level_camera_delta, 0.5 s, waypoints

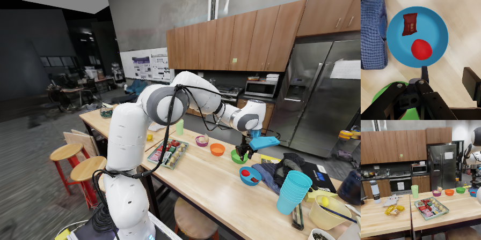R 351 534 545, 3 100 -2, -98 2 -21, 47. Camera 701, -2 44 90, 100 5 0

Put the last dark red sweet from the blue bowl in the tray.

R550535486502494503501
